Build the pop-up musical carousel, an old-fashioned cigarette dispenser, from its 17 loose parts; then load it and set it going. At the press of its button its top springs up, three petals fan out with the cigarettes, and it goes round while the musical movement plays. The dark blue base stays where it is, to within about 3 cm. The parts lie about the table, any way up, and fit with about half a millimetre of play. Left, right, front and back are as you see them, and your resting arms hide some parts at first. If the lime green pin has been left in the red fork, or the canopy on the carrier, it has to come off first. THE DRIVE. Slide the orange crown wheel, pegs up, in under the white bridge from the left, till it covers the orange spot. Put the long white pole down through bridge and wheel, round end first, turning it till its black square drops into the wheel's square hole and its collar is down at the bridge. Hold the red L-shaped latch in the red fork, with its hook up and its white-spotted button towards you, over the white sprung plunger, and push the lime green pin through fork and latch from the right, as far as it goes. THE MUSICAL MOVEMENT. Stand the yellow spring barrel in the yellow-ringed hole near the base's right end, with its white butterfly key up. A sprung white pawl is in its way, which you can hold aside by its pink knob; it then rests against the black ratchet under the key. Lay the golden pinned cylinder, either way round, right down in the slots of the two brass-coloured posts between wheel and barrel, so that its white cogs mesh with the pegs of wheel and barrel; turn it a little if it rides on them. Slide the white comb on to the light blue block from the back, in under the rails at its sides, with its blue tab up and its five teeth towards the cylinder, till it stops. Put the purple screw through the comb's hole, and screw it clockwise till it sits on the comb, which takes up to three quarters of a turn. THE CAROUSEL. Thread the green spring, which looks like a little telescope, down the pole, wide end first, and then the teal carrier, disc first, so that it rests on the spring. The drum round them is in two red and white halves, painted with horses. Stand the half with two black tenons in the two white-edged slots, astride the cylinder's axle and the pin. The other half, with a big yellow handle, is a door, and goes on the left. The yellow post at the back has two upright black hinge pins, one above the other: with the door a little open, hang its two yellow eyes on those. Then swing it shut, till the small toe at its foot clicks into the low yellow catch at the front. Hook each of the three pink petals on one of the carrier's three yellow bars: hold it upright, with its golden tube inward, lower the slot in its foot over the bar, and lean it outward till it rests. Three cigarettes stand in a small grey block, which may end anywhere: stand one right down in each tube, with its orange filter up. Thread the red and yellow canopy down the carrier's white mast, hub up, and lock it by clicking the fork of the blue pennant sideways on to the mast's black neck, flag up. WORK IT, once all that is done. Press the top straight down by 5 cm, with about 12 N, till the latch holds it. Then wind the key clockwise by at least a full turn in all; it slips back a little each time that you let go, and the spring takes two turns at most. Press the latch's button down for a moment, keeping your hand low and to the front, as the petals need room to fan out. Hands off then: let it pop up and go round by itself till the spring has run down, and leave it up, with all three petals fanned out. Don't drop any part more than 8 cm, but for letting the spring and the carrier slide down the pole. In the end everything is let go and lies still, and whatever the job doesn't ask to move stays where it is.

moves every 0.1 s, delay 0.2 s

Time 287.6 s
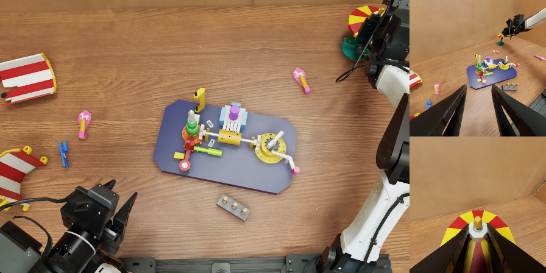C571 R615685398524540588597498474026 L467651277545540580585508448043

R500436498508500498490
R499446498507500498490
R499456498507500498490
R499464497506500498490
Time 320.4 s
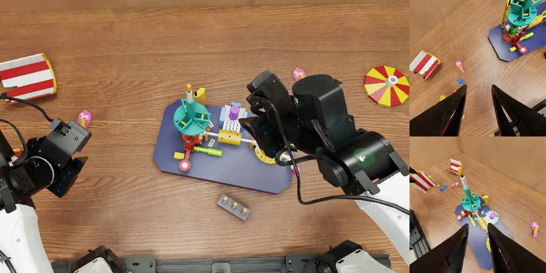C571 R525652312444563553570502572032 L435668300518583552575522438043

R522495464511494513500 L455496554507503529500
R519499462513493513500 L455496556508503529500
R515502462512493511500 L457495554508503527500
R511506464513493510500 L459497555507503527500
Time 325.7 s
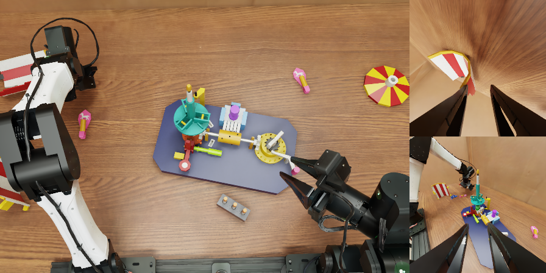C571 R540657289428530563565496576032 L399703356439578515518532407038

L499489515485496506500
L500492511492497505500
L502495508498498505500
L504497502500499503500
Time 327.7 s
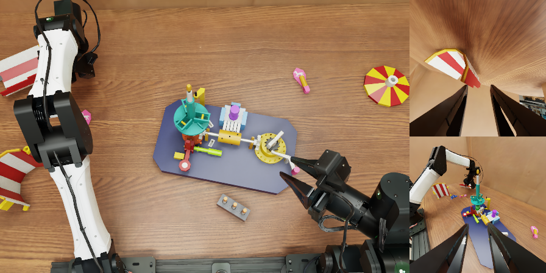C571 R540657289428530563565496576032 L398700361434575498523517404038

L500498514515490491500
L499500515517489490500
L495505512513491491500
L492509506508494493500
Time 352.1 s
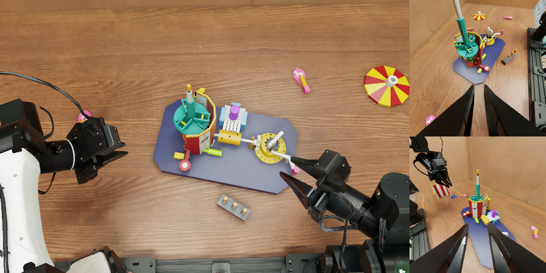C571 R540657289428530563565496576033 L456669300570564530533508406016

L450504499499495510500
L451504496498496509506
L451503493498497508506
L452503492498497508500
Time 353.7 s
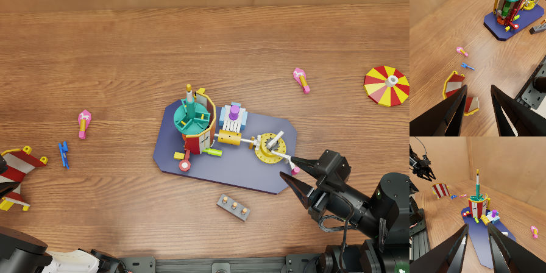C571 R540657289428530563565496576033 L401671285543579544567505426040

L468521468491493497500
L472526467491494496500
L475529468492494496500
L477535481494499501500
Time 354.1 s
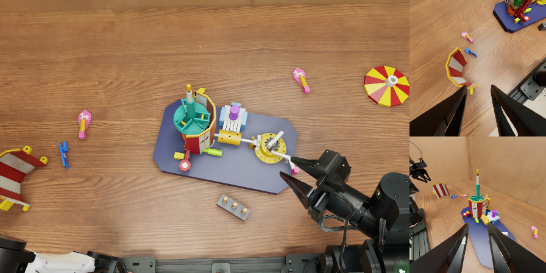C571 R540657289428530563565496576033 L391675277539581543576498435040

L482538493496503505500
L491538500497505503500
L498535500497505500500
L502532502497505499500
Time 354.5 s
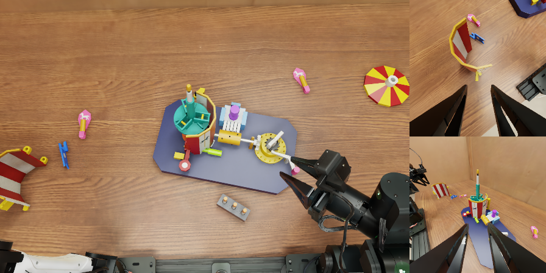C571 R540657289428530563565496576033 L382684274530585543578504438040

L505528502497504498500
L506525501497504497500
L506522500497503496500
L506521500497502496500
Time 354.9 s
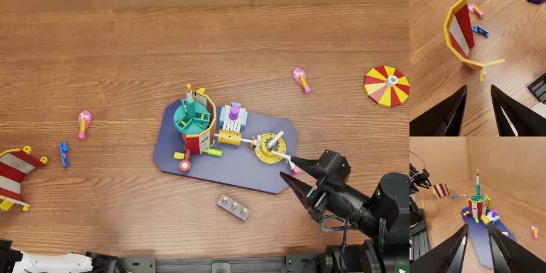C571 R540657289428530563565496576033 L381690275528586543577507436040

L506521500497502496500
L506520501497502496500
L506520501496502496500
L507518500496501496500
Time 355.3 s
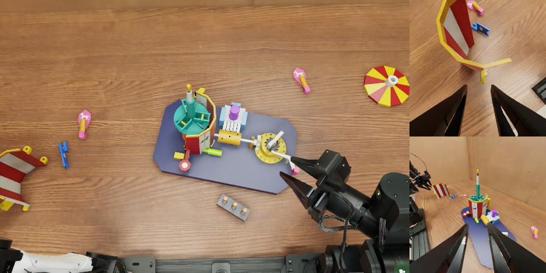C571 R540657289428530563565496576033 L382693276528586543576508435040

L507516498496501495500
L506513497496501495500
L505512497496501495500
L505512497497501496500
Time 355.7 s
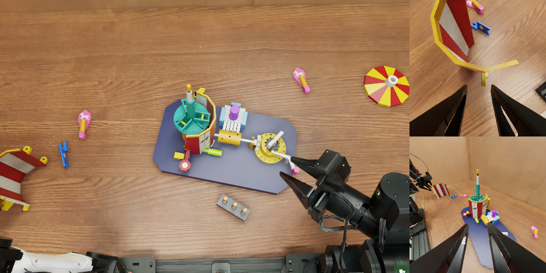C571 R540657289428530563565496576033 L382695277527586543576508435040

L504512497497501496500
L504510497497501497500
L503507498498501498500
L502503499
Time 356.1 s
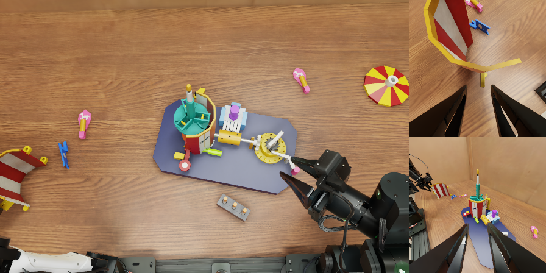C571 R540657289428530563565496576033 L382697276530586541576505435040

hold
hold
hold
L503505502
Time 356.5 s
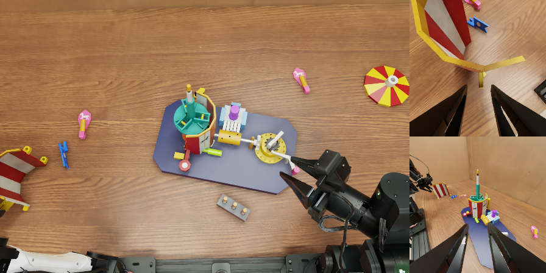C571 R540657289428530563565496576033 L383698276530586540575504434040

L505509503
L506509503
L505508503
L503506504
L503506504
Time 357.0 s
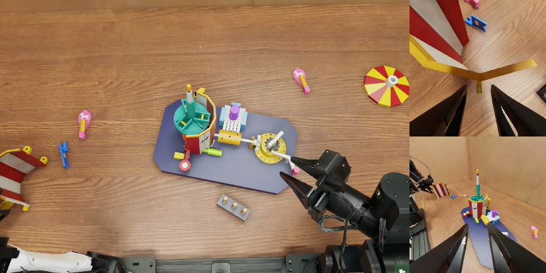C571 R540657289428530563565496576033 L384701277531586540575504434040

L502504503501498500500
L502504503
L502504504
L502502504
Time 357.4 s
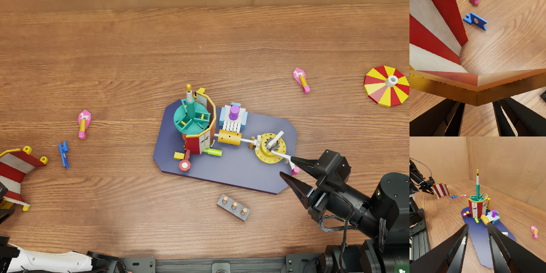C571 R540657289428530563565496576033 L385704278531586540575504434040

L501499504
L500498503
L499497503
L499497502
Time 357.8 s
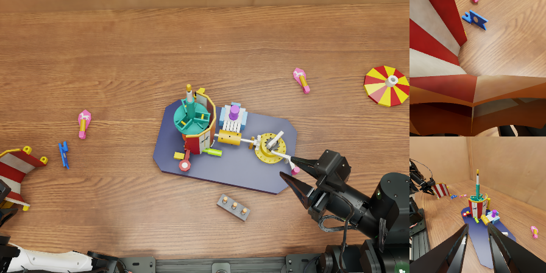C571 R540657289428530563565496576033 L386705278531587539575503434040

L499497502
L499497502
L499497502
L499498502
L499498502
L499498501
hold
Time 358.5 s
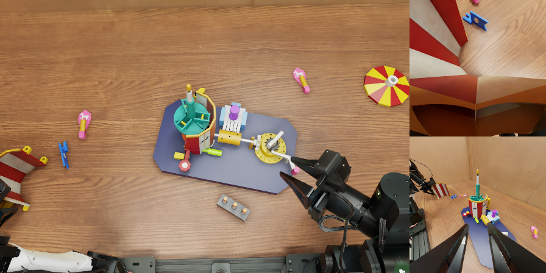C571 R540657289428530563565496576033 L386705278531586540576503435040

hold
hold
hold
L499499500500500501460
L499499500500500501460
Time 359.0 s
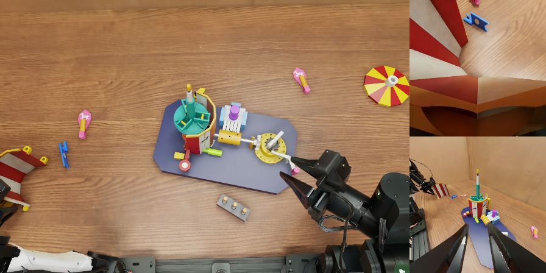C571 R540657289428530563565496576033 L386705279531586541576503435040

L500499500500500501484
L500499500500500501492
L500499500500500501492
L501499499499500500492
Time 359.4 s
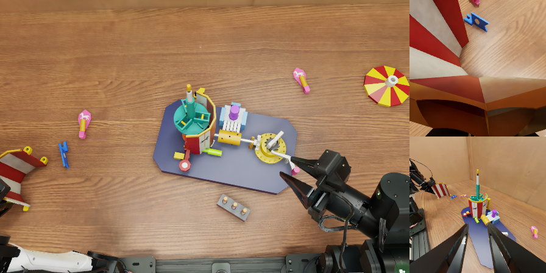C571 R540657289428530563565496576033 L386705279530586541576504435008

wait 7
R499502503 L500495500
R497504506498500500500 L501491500
R497507509497501500500 L500486500
R497512511494502500500 L498483501
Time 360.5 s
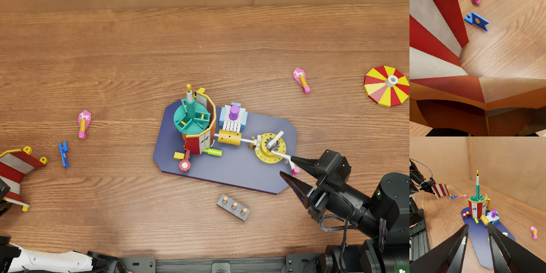C571 R540656290428529564565495576033 L386704278531586540576503435008

R496519519492504500500 L498472504
R493526526489505500500 L498461506501501503492
R495527523488505500500 L497463507501501504492
R496529525487506500500 L504469512501503505492
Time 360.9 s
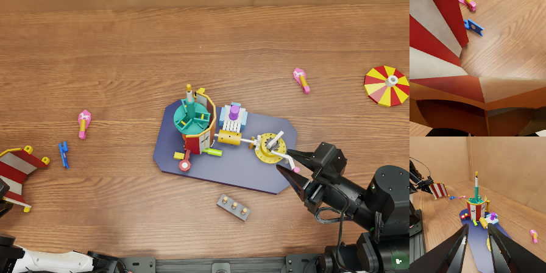C571 R538658295428530563565496576033 L389698278533586539576500434008

R494527528488506500500 L516474516500504503492
R492531531487506500500 L525474519500504501492
R495527520489506499500 L517480513
R496526520489506499500 L520486514500501500492
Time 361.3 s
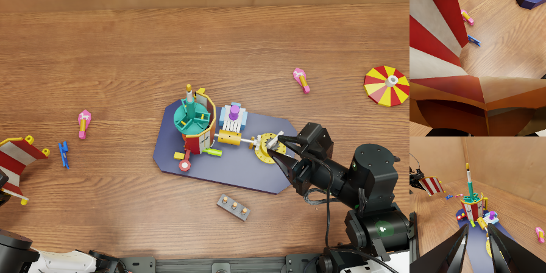C571 R535664304430536562567503574033 L394688283531588537572504430008

R494523524491506499500 L526490517499502499492
R492527530489506499500 L535489521499504499492
R494519521491505499500 L524492514
R494511523494505500500 L524495513499501498492
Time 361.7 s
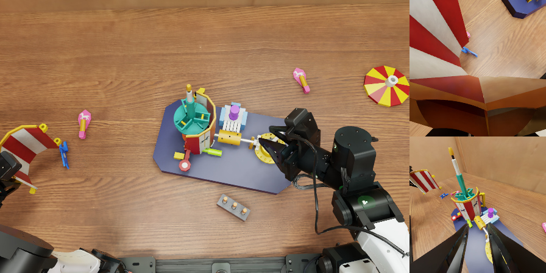C571 R533674312434545560571511570033 L402683288531588535567505426008

R491505529497505500500 L528496516498501498492
R489510535495506499500 L535495520499503498492
R492507525496505499500 L524495514
R492506526496505499500 L523497514499500498492
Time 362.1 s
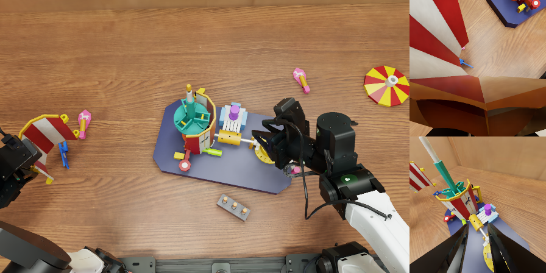C571 R531681319437551558573515566033 L413681294533589532563504423008

R490507531496506500500 L527498518499501498492
R488511536495506499500 L535497522500503498492
R492508526496505499500 L525497515
R495500516499504500500 L525497514499500498492
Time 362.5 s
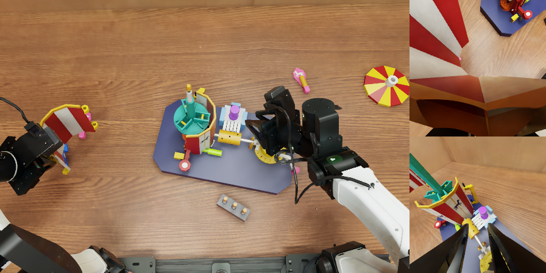C571 R528686327440556557576518562033 L422680299534589530559505419008

R496493510502502501500 L528498518499501498492
R496492508 L535498522500502498492
R496493507 L524499515
R496493507 L524499514499500497492
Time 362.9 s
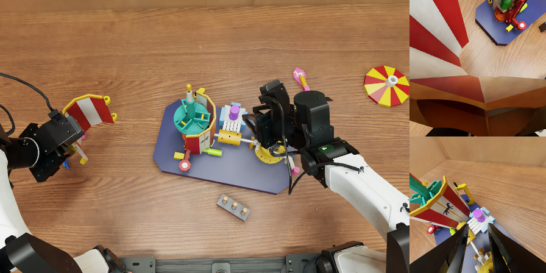C571 R528688330442557558578519560033 L432679305536589529555506416008

R496493507 L527500517499501498492
R497495505 L535500521499503498492
R498498503 L523501516
L522504517499500497492
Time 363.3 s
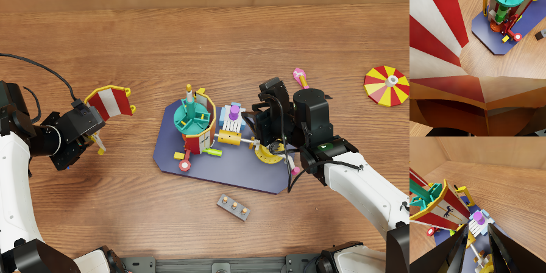C571 R527687331441556558578519560033 L442678310538588528550506414008

L525507521499501497492
L533510524499503497492
L523510516497501497492
L523513514497500497492
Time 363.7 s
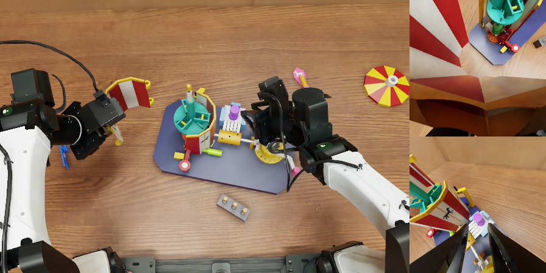C571 R527687331442556559578519560033 L452679316540587528546507412008

L524515514498500498492
L528518513497501497492
L523521505495499498492
L518520501495498499492
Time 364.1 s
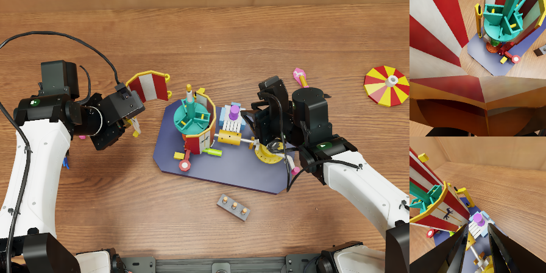C571 R527687331442556559578519560033 L461681320542586528543508410008

L514518498495498499492
L510515499496498500492
L508512500497498500492
L507511501
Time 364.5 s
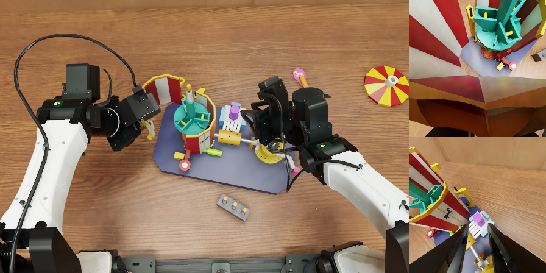C571 R527687331442556559578519560033 L467685319543586526544505410008

L506510501
L506509501
L506509501
L504508501
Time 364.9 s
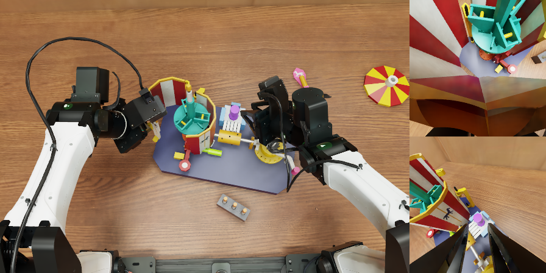C571 R527687331442556559578519560033 L469687319543587525544504410008

L501506501
L500504502
L499503503
L500503503
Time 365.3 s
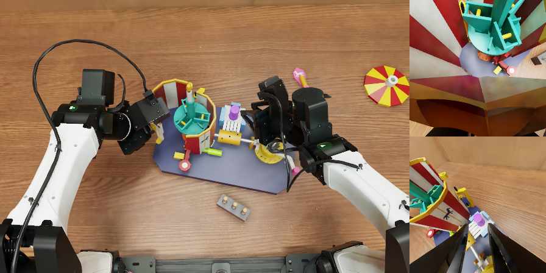C571 R527687332442556559578519560033 L470689318543587525545503411008

L499503503
L499503502
L500503501
L500503501
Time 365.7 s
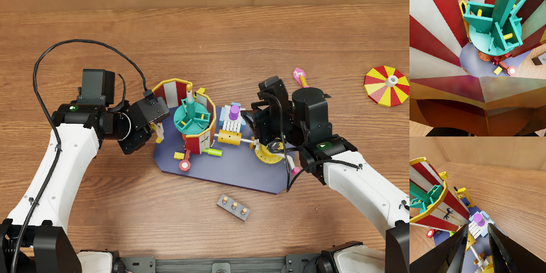C571 R527687332442556559578519560033 L470688319543587525545504411008

L500503501
L500502501
hold
hold
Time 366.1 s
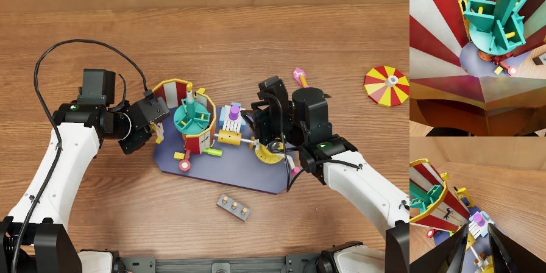C571 R527687332442556559578519560033 L470689319543587525545503411008

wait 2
L504502500501500499492
L508504499
L508505496499500498492
L507506493497499498492
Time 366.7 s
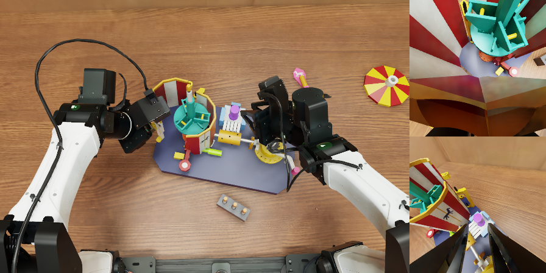C571 R527687332442556559578519560033 L471689320543586527545505411008

L506505494
L508506494
L507506494
L504506495
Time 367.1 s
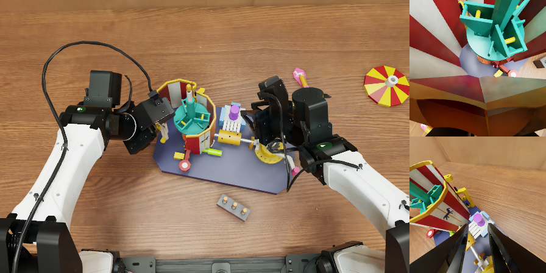C571 R527687332442556559578519560033 L473691319544586525545503411008

L501507496
L500506496
L500504496
L500503497
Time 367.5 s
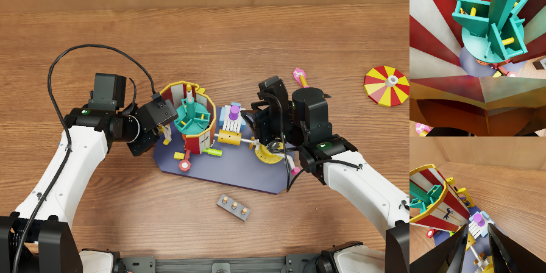C571 R527687332442556559578519560033 L474692319544586525545503411008

L500503497
L500503497
L500503497
L500502497
L500501498
hold
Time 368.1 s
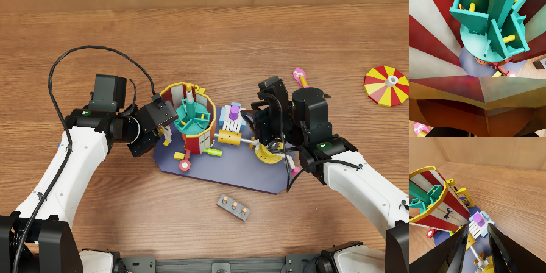C571 R527687332442556559578519560033 L474693318544586525546502411008

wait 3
L500501500
L499502499
L499502500
L499501500499500501492
L498502501
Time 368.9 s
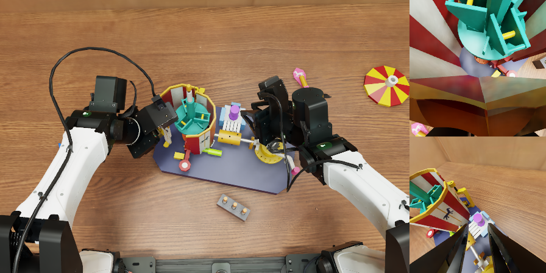C571 R527687332442556559578519560033 L474694318544586524546502411008

L497502501
L496503501
L496504501
L497505501
L497506500
L497506500
L497506499
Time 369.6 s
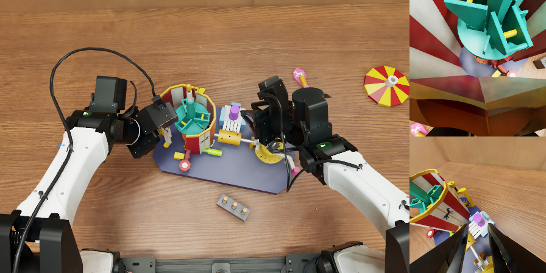C571 R527687332442556559578519560033 L474694318544586524546502411008

L498507499
L498507499
L497506499
L497505499
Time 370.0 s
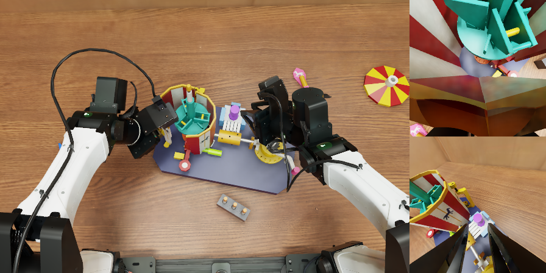C571 R527687332442556559578519560033 L474695318544586524546502411008

L497504499
L497504499
L497504499
L497504499
L497504499
L498504499
L498503499
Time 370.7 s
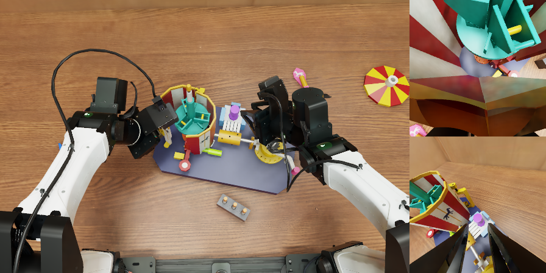C571 R527687332442556559578519560033 L474695318544586524545502411008

L498503498
L498503499
L499503499
L499503498
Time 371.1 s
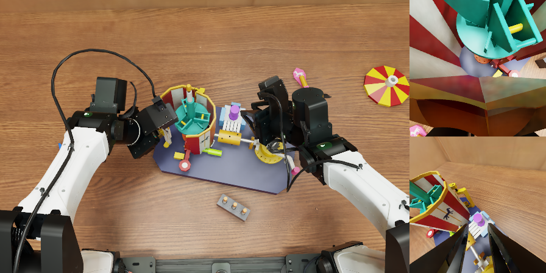C571 R527687332442556559578519560033 L474696318544586524545502411008

L499502499
L499502499
L499502499
L499504499
L499505499
L499507499
L499507499
L499505499
L499504499
L500502499
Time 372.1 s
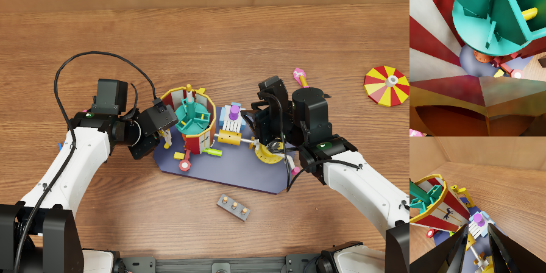C571 R527687332442556559578519560033 L474698318544587524544502410008

hold
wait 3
L500499499500499500514
L500499499500499500505
hold
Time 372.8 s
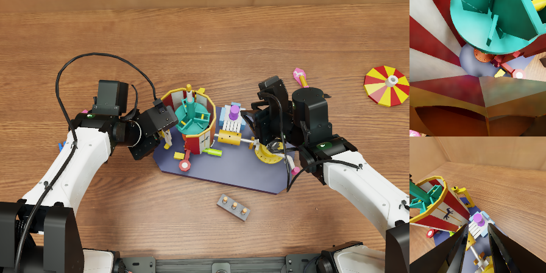C571 R527687332442556559578519560033 L474699318544587524545502411010

L502493504
L503493505503500499500
L503493504503501499500
L502493504503501499500
